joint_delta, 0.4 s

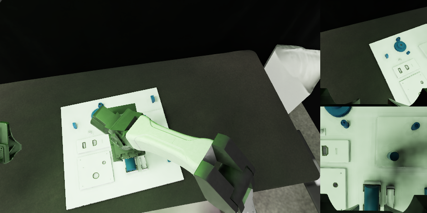R joints 46 116 93 -54 8 41, 286 45 67, 26 6 -96, 6 -100 -5, 45. L joints 28 84 80 -54 32 38, 327 350 208, 64 -25 -72, -34 -94 2, 51. Camera 14 -4 827, 50 -9 -86, -19 -98 0

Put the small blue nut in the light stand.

R465413451588498410488 L500500500500500500499
